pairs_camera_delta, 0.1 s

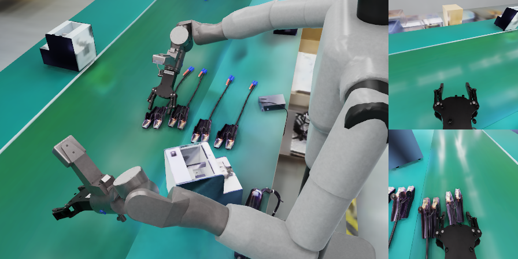R -119 -71 1298, -28 96 -8, -92 -24 29, 65. L -287 164 867, -69 15 71, 54 -54 64, 70. Camera 797, 0 -76 -64

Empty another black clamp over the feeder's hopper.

R: position x=+6 y=-25 z=-19 rotation rx=-0.1 ry=+0.1 rz=-0.1 grip=+1
